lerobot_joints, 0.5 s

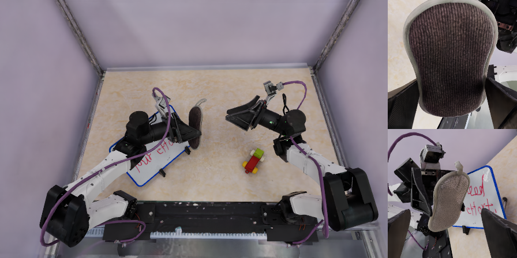R joints 15 71 32 58 -51 58, 274 -80 292, 38 90 20, 71 -15 -69, 88. L joints -27 62 35 18 39 -45, 240 49 235, 41 -90 -13, -53 -35 77, 82. Camera -167 8 956, 50 5 -87, 1 -100 -4
{"right_j1.pos": 14.7, "right_j2.pos": 71.1, "right_j3.pos": 32.0, "right_j4.pos": 58.0, "right_j5.pos": -51.1, "right_j6.pos": 58.3, "right_grip.pos": 100, "left_j1.pos": -26.8, "left_j2.pos": 62.1, "left_j3.pos": 34.8, "left_j4.pos": 17.9, "left_j5.pos": 39.2, "left_j6.pos": -44.7, "left_grip.pos": 93}

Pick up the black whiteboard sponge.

{"right_j1.pos": 23.2, "right_j2.pos": 79.0, "right_j3.pos": 33.0, "right_j4.pos": 72.8, "right_j5.pos": -47.1, "right_j6.pos": 62.9, "right_grip.pos": 100, "left_j1.pos": -24.5, "left_j2.pos": 73.1, "left_j3.pos": 32.7, "left_j4.pos": 58.3, "left_j5.pos": 50.2, "left_j6.pos": -56.4, "left_grip.pos": 70}
